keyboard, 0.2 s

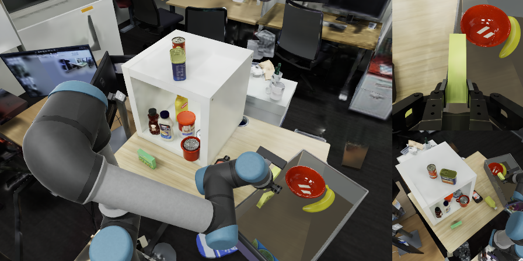R 238 771 507, 35 85 39, 74 0 -68, 23. Camera 975, 0 71 70, 100 0 0

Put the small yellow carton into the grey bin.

> d6 f11 s4 x23
